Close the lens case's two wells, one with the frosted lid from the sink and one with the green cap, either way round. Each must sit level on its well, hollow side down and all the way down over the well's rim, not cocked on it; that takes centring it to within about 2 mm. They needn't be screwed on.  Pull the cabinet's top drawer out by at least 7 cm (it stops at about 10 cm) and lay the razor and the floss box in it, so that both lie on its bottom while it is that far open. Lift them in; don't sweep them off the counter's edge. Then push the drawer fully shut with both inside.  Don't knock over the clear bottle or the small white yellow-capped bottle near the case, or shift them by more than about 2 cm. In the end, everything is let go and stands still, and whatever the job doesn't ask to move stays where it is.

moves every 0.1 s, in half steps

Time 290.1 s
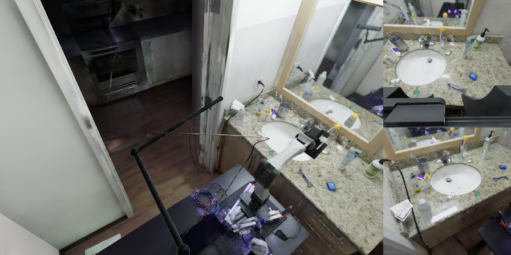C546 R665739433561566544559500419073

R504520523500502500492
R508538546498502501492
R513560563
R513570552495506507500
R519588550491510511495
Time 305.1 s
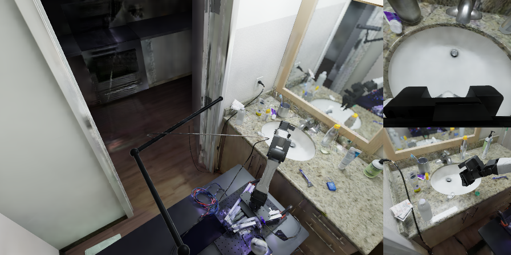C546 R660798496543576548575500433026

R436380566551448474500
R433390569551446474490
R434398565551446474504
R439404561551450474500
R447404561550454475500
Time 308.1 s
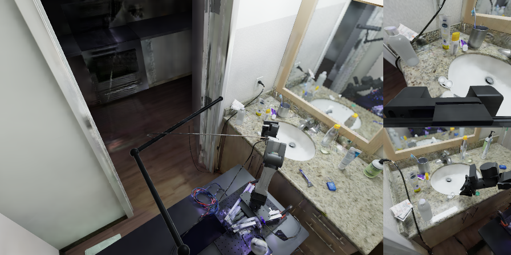C546 R633786505510549586599501488026

R502506499
R500506500
R502506499
R500504500
R500504500
R502504499
R502506499
R500504500
R500504500
R502504499
R497504527500490500500
R491502553500478500500
R492500552500478500500
R488502550497476500500
R484506540496476501500
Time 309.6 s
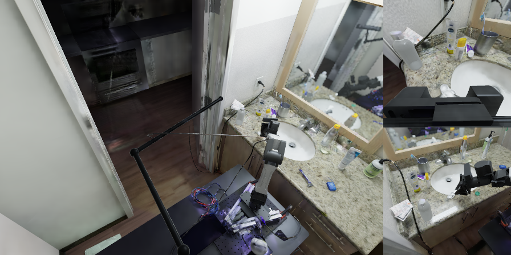C546 R632784513501547588600500498026

R486510542493476501500
R487514527491480502500
R487522519491482502500
R488528513491486502500
R491530514491488502500
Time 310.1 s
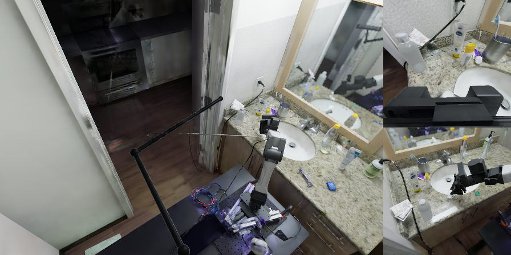C546 R631785520492547588600500509026

R492530509491490502500
R494528508494492502500
R495526504496494501500
R497528503496496501500
R498526504
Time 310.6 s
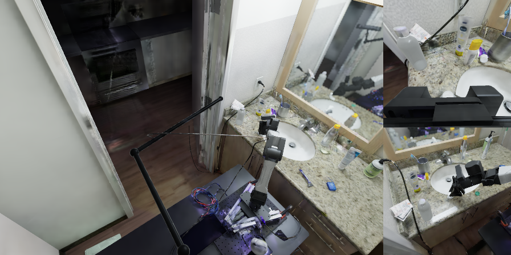C546 R630788521488548587599501513026

R501522504
R501518504
R501512504
R501510504
R501510504
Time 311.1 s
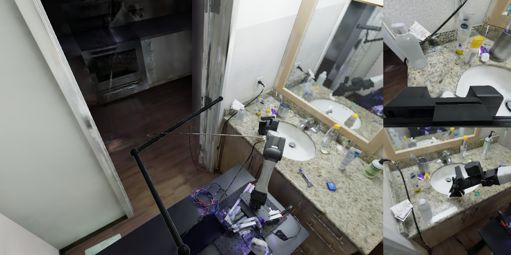C546 R630790521488549586599502513026

R501508504
R501504504
R501496504
R501492504
R501492504
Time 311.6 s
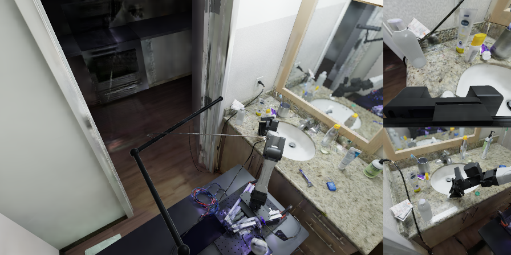C546 R630791521487550586599502513026

R501494504
R500496503
hold
hold
hold
hold
R500498503
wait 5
R498502501500498500517
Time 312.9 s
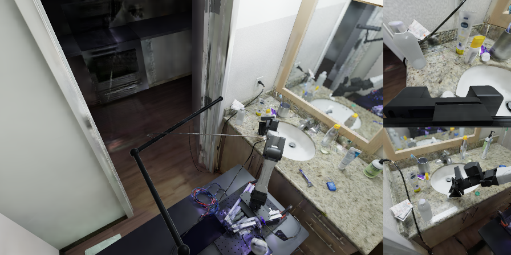C546 R630790521487549586599502513029

R498502501500498500517
R500502500500498500511
hold
hold
hold
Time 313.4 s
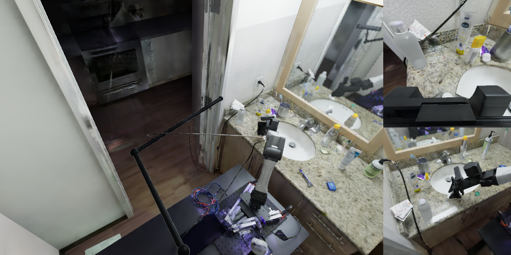C546 R630790522487549586599501514042

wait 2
R502484499502500499500
R502466499506502498500
R502436496506500498500
R503406492506500498500
R510406462507500499500
R512420429508498501500
R516442399507496502500
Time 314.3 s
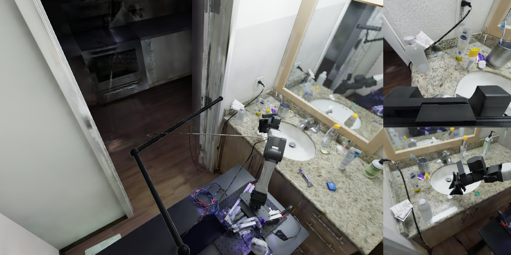C546 R631781519486545588599500516042

R515470410
R514488416
R509492416504494502500
R507490401507494502500
R505478424508494501500
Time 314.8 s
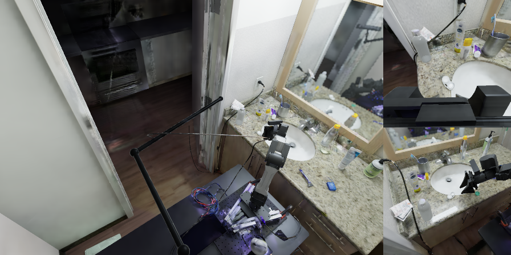C546 R635783502483546587598504517042

R512472426511496498505
R510476426513494497505
R507488407511492498500
R507490425510494499500
R507494428510494499500
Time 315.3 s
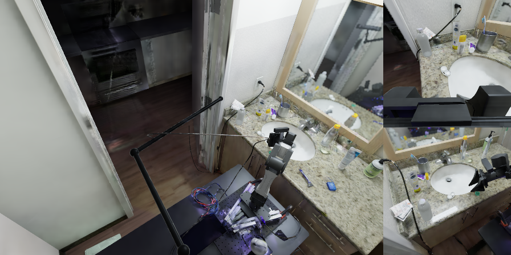C546 R641783489482542589598504518047

R504496425511492498500
R500500415511492498500
R501498428509494498500
R499496440510494496500
R495494449509492495500
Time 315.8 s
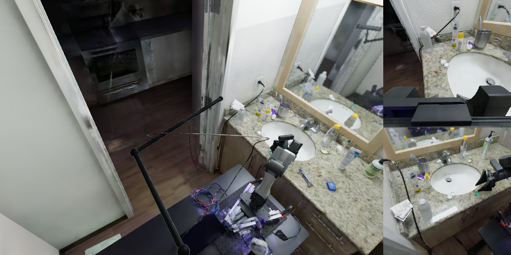C546 R644786477480538590598504521047

R492498448507492496500
R495498451506496498500
R492500457
R487500461
R485498465503496500500
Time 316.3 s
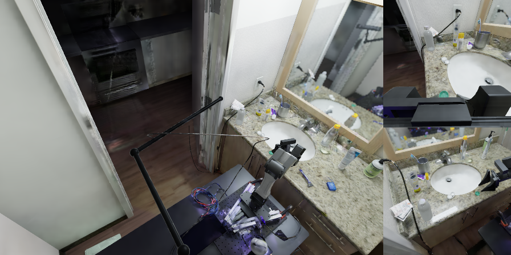C546 R645787472478536591597502523047

R485498465
R486502462
R484504463
R482502468
R481502472
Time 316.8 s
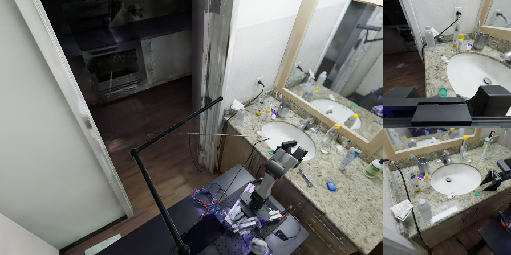C546 R647787469477534591597499524047

R478502474497500505500
R478502474497500505500
R479502476495500507500
R479502476495502507500
R481502482497502505500
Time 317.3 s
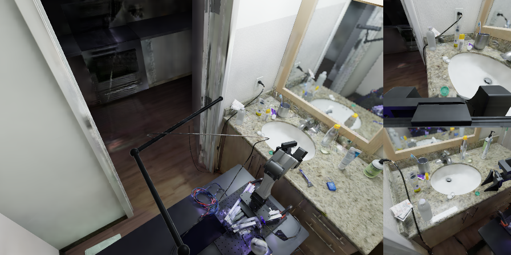C546 R645787467477534591597500525047

R487504488
R495504494
R499504498
hold
hold
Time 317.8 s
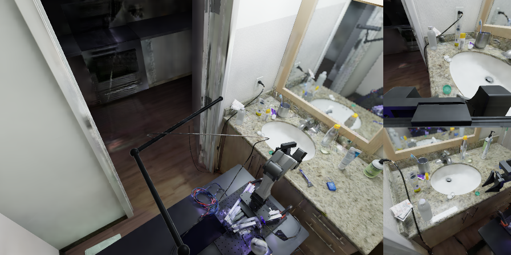C546 R644787466477535591597501524047

hold
R494504521502500499500
R489506539503500497500
R493506538505502496500
R497512545505502493500
R507520542503506492500
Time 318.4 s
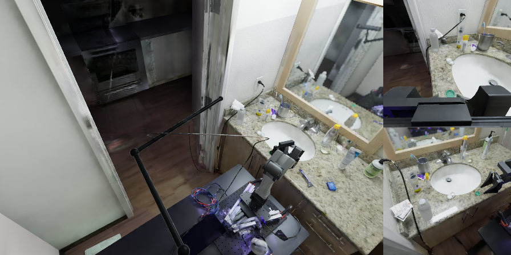C546 R641787470475532591596502526047

R510524542503506492500
R512530532502506493500
R514530525502506493500
R516530518500506494500
R512530516500506494500
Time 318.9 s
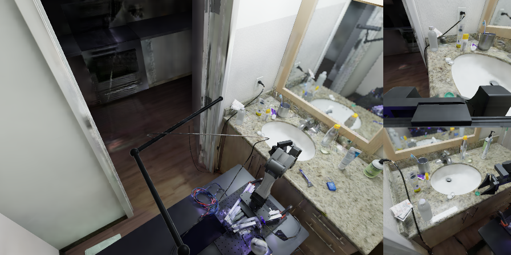C546 R641790473476532592597501526047

R510530515500504494500
R509530516500504494500
R509526516500504494500
R509520516500504494500
R509516513500504494500
